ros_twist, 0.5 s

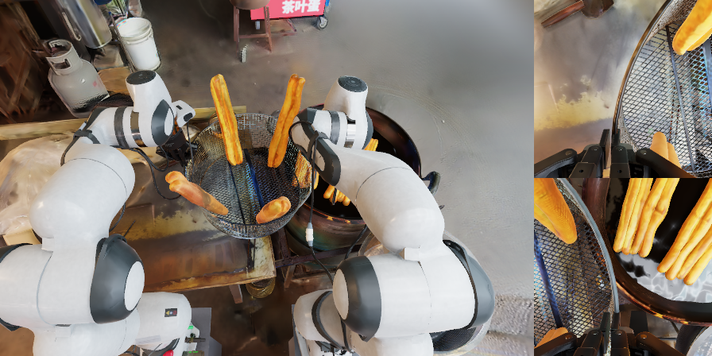R 459 -231 344, 5 9 -99, -1 -100 -10, 7. L 473 197 342, 1 -8 -100, -1 -100 8, 7. Camera -116 -41 1182, 53 -3 -85, -3 -100 2

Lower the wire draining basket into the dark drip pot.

right_twist: {linear: {x: -0.078, y: -0.278, z: 0.007}, angular: {x: -0.01, y: 0.00, z: -0.22}}
right_gripper: {position: 0.000}
left_twist: {linear: {x: 0.017, y: -0.290, z: 0.007}, angular: {x: 0.00, y: -0.01, z: -0.23}}
left_gripper: {position: 0.000}
